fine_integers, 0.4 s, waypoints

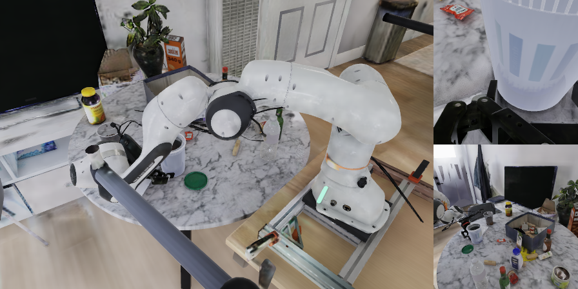R 514 256 21, -8 -87 -48, -100 9 1, 82. Camera -185 681 827, 54 -53 -65, -70 -71 0
51381,25629,2053,14893,-16226,8693,8190

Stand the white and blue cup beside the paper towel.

51559,25788,2053,14900,-16353,8640,6785
